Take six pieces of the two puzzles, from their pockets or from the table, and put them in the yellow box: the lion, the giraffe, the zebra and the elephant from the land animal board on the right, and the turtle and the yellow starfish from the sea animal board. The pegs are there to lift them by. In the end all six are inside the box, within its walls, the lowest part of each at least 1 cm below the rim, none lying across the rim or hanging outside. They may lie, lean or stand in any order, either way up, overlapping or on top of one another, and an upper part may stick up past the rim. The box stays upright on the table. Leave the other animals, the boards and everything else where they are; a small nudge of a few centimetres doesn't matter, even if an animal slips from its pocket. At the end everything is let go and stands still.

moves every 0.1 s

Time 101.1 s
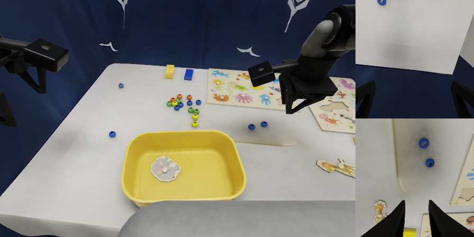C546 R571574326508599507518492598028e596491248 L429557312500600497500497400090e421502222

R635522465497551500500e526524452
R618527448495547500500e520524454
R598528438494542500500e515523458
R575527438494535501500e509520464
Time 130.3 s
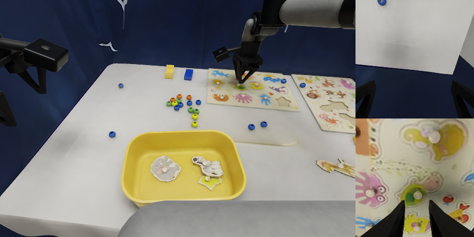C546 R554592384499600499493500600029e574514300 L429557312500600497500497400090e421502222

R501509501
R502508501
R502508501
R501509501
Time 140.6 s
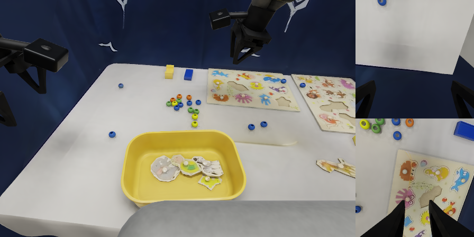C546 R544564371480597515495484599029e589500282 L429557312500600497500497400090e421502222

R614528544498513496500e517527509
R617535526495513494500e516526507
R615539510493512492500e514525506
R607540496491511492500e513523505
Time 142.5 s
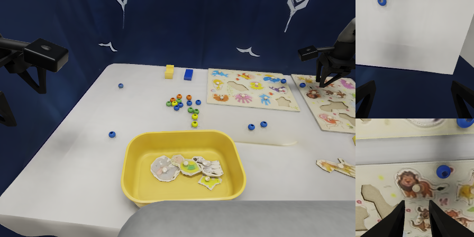C546 R617588372500600500519500598029e598516285 L429557312500600497500497400090e421502222

hold
hold
hold
R499507500
R499513499
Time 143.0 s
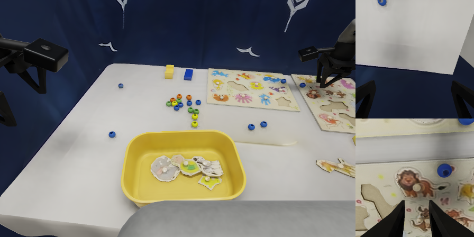C546 R618588372500600500519500598029e598516285 L429557312500600497500497400090e421502222

R499516500
R499513501
R499511501
R498508502
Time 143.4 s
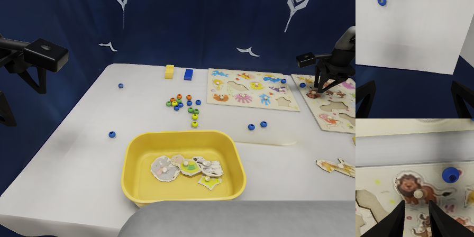C546 R618593372500600499520501598029e599518286 L429557312500600497500497400090e421502222

R498508502
R498509502
R498510502
R498508502
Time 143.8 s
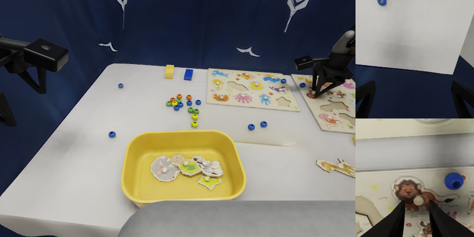C546 R618596372499600499520501598029e599519286 L429557312500600497500497400090e421502222

R498505502
R499502502
hold
hold
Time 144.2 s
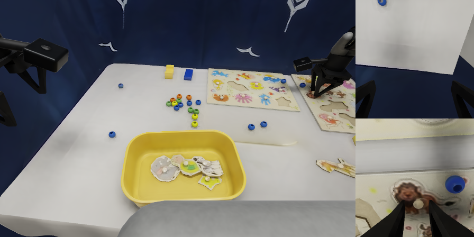C546 R617597372499600499519501598029e599520286 L429557312500600497500497400090e421502222

hold
hold
hold
R500500500501500500471
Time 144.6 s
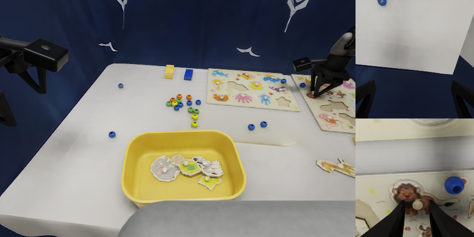C546 R617597372500600500519500598029e599520287 L429557312500600497500497400090e421502222

R500500500501500500471
R500499500500500501484
R500499500500500501490
R500500499500501500490
R500500499500500500490
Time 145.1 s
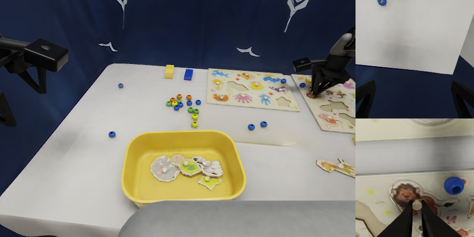C546 R617597372500600500519500598010e599520286 L429557312500600497500497400090e421502222

R500495500
R500491500
R500474499
R500458500
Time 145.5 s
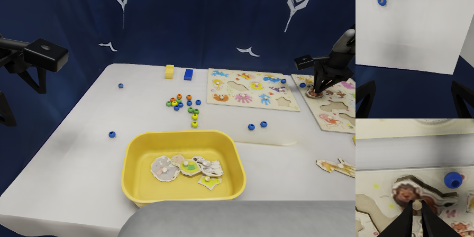C546 R618592372500600499519501598010e599518286 L429557312500600497500497400090e421502222

R500466501
R500484502
hold
R499504497
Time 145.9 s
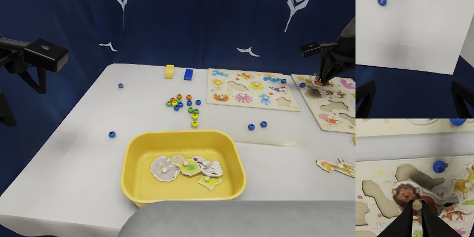C546 R618585373501600502519498598010e599515284 L429557312500600497500497400090e421502222

R499503497
R499503498
R499502499
hold
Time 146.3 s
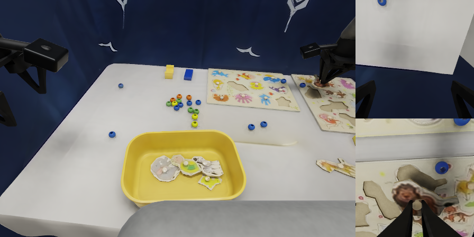C546 R618585372500600501519499598010e599515284 L429557312500600497500497400090e421502222

hold
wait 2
R490495494
R480491487
R473485485501498500490
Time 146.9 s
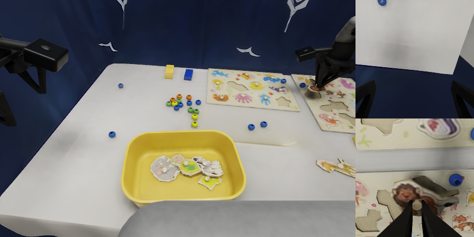C546 R613587368499600497518503598010e600513282 L429557312500600497500497400090e421502222

R474480487503496500490
R475480487503495499490
R474484485502494499490
R472486485502493499490
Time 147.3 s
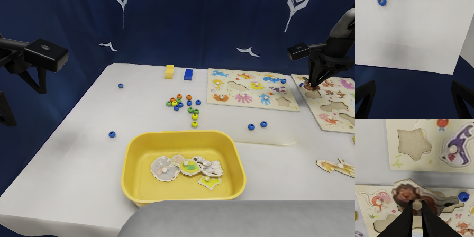C546 R600580361499600498510502600010e601507274 L429557312500600497500497400090e421502222

R472486486503493499490
R472488485503493500490
R472489484503493500490
R472490484502493499490
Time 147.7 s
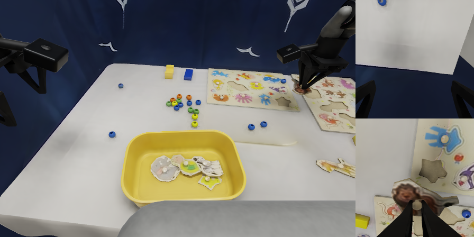C546 R588577354499600498499502600010e601502268 L429557312500600497500497400090e421502222

R471491485502493499490
R470493485502493500490
R470495484502493500490
R471496484502493500490
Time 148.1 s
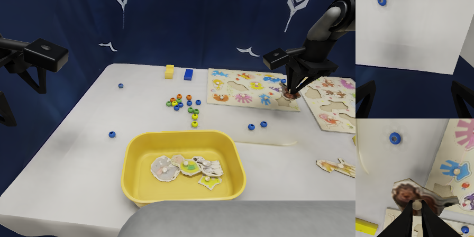C546 R577576347500600498490502599010e601500264 L429557312500600497500497400090e421502222

R470496484503493500490
R470496484503493500490
R470497484502493500490
R469497484502493500490
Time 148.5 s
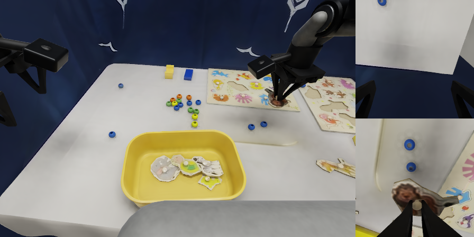C546 R563576339499600498478502598010e600498262 L429557312500600497500497400090e421502222

R469497485502493500490
R468498484502492500490
R467498484502492500490
R467499483502492500490
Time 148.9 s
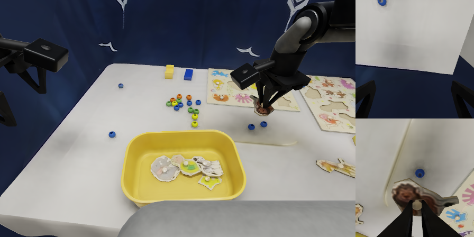C546 R551575332499600498469501595010e599496261 L429557312500600497500497400090e421502222

R467498484502492500490
R467499483502492499490
R467499484502492500490
R466498483502492500490
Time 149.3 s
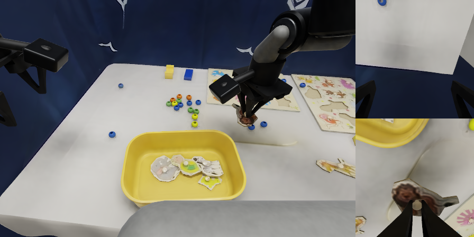C546 R538576324500600498459502591010e596494263 L429557312500600497500497400090e421502222

R467498483502492500490
R466497484502492500490
R466498484502492500490
R466498484502492500490
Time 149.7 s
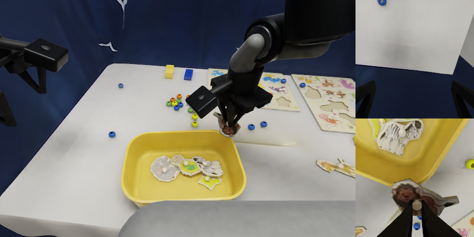C546 R528576318500600498451502587010e593493267 L429557312500600497500497400090e421502222

R465498483502491501490
R466498483502491501490
R466499482502492500490e477489509
R466499483502492500490e474488509
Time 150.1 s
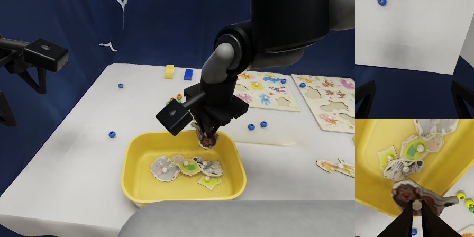C546 R514576310499600497442502581010e586491272 L429557312500600497500497400090e421502222

R466498484503491500490
R468500485502492500490
R466499484502492500490
R468505482502494500490
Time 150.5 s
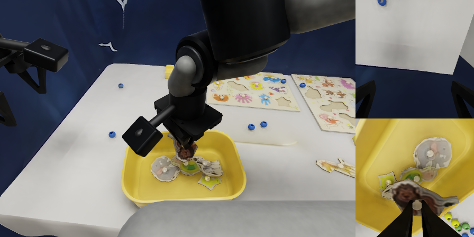C546 R500576302501600498433502574010e576489278 L429557312500600497500497400090e421502222

R468510484502496501490
R473519485e467501516
R475524487e466505517
R482530493
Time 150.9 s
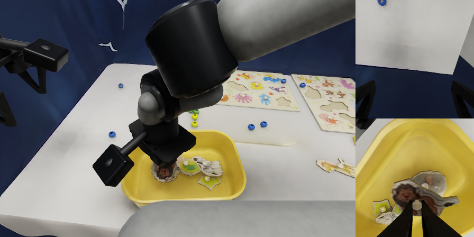C546 R490583296500600499431501572010e565490285 L429557312500600497500497400090e421502222

R484532495
R489529495
R491521497
R493513500
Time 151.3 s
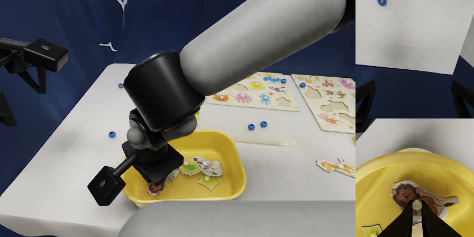C546 R486593293500600499430501572010e557495291 L429557312500600497500497400090e421502222

R496511501
R497506502501500500520
R498502503501500500520
R499500504502501501517
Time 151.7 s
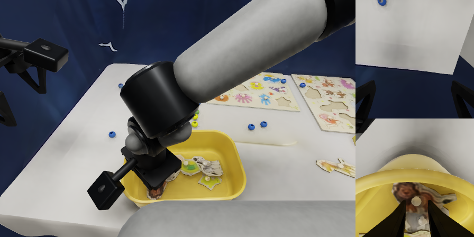C546 R486595293500600499430501572027e555496293 L429557312500600497500497400090e421502222

R499500504
R499500503
R499500502
hold
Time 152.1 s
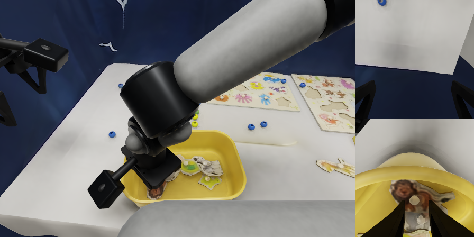C546 R486595294500600500431500572028e555496293 L429557312500600497500497400090e421502222

R507477502
R514453502
R527443505
R537449507
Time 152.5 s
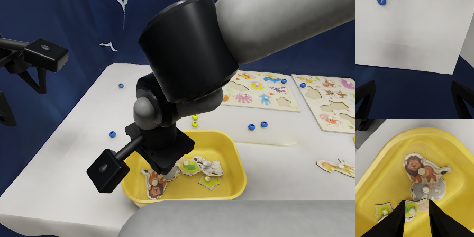C546 R493580294500600499431500572028e566488283 L429557312500600497500497400090e421502222

R528472505
R508487504e509491482
R499499498e496495494
hold
